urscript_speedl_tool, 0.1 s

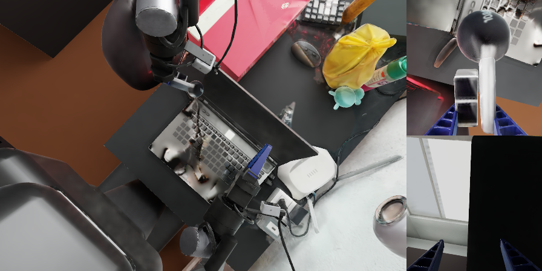R 168 632 12, 58 -16 80, 16 98 8, 62. L -71 688 203, 3 97 -24, -33 -22 -92, 36. Camera 873, 2 100 7, 100 -2 0

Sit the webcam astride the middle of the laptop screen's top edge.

speedl(in_tool([-0.224, -0.060, 0.030, 0.28, -0.67, -1.16]), a=5) # right
rq_move(102) # right
speedl(in_tool([0.000, 0.000, 0.000, 0.00, 0.00, 0.00]), a=5) # left
rq_move(255) # left
